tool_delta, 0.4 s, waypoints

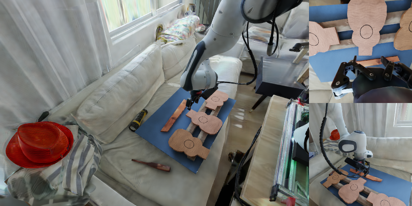R 214 693 689, -2 100 -3, -69 -4 -72, 89. Camera 856, -5 68 73, 100 7 0

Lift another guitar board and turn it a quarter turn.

R507497558504500499500
